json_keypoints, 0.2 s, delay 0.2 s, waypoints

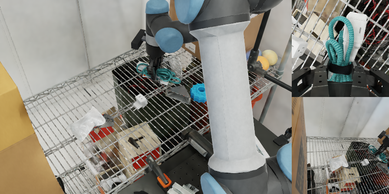R 625 -142 79, 0 0 -100, 48 -88 0, 32. Camera -61 483 897, 53 -45 -72, -65 -76 0
{"arm": {"points": [624.6, -141.6, 198.7, 612.4, -118.7, 78.7, 637.4, -164.4, 78.7]}}

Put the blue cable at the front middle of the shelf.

{"arm": {"points": [624.2, -138.0, 201.7, 619.5, -128.8, 81.8, 629.1, -146.5, 81.7]}}
